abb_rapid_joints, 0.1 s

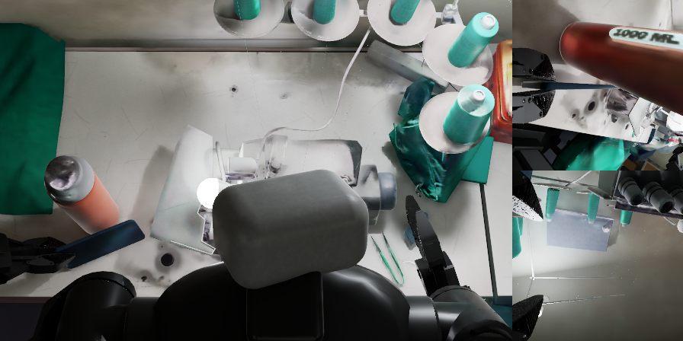R joints 58 -24 -4 -123 87 2 -59, 248 -228 298, 82 34 47, -51 5 86, 92. L joints 28 48 14 -70 26 -14 -87, 213 396 50, 17 -86 -48, -88 -35 32, 9. Camera -82 31 1441, 32 0 -95, -1 -100 0
T_ROB_R: MoveAbsJ [58.4,-23.9,-3.6,-123.1,87.1,2.3,-59.1], vmax, fine, tool0;
T_ROB_R: g_MoveTo 92.4;
T_ROB_L: MoveAbsJ [28.1,47.7,14.4,-70.0,26.4,-14.4,-87.0], vmax, fine, tool0;
T_ROB_L: g_MoveTo 8.9;

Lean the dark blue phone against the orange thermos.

T_ROB_R: g_MoveTo 91.9;
T_ROB_L: MoveAbsJ [26.8,48.5,12.1,-68.0,27.6,-15.6,-86.5], vmax, fine, tool0;
T_ROB_L: g_MoveTo 0.0;
